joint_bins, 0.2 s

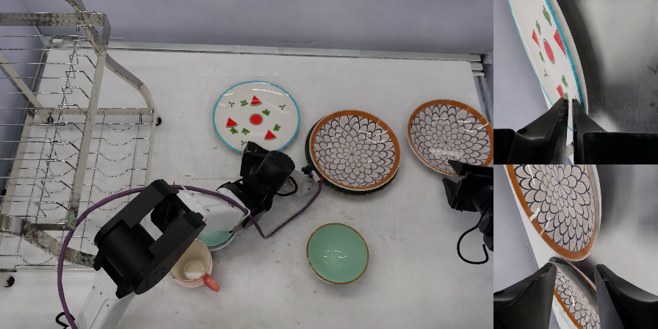R joints -25 91 40 9 -12 78, 386 -409 75, 75 -11 -65, -65 7 -76, 39. L joints -45 130 73 21 -30 70, 458 14 27, 85 -14 -51, -50 8 -86, 7. Camera -9 25 908, 43 0 -90, 3 -100 1

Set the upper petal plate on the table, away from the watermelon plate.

134 121 126 118 123 122 112 128 128 128 127 128 128 0
